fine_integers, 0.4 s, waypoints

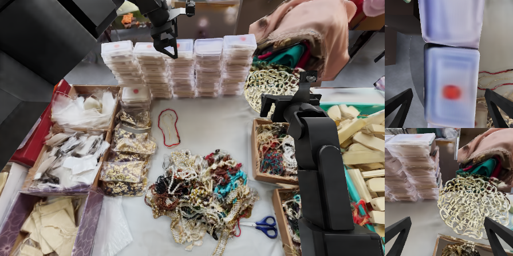R 550 -231 214, 91 0 -41, 1 -100 0, 99. L 740 90 258, 11 -33 -94, -99 -4 -10, 99. Base. Camera 213 25 612, 50 1 -87, 0 -100 -1
54997,-23118,21413,-26391,-115,-17024,9934,74040,9037,25838,20981,-20562,4709,9868,0,0,0

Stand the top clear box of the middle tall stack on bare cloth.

54984,-23145,21436,-26383,-104,-17009,9934,74126,9089,24201,20994,-20541,4651,9868,0,1,-6
